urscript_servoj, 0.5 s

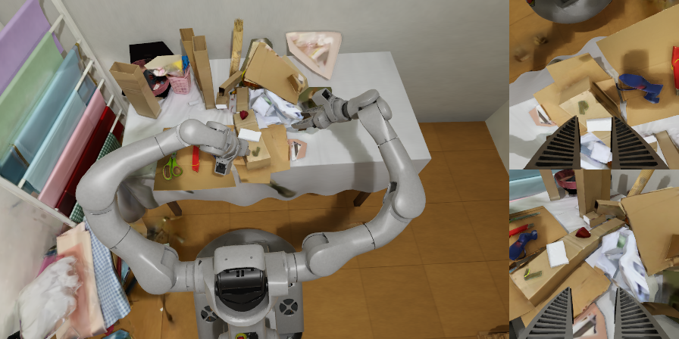R joints 82 -74 -108 -95 62 -57 58, 586 -266 178, 43 53 -73, 77 -63 -1, 64. L joints -95 34 110 -109 -9 -41 -64, 450 -20 191, 42 -19 -89, 40 92 -1, 47. Camera -147 -30 1165, 47 -3 -88, -8 -100 -1
servoj([1.4230, -1.2937, -1.8898, -1.6518, 1.0775, -0.9912, 1.0072]) # right
rq_move(119) # right
servoj([-1.6559, 0.5981, 1.9143, -1.8960, -0.1524, -0.7090, -1.1177]) # left
rq_move(154) # left

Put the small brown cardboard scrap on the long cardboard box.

rq_move(117) # right
servoj([-1.7506, 0.6296, 1.9661, -1.9087, -0.1923, -0.7577, -1.1002]) # left
rq_move(153) # left
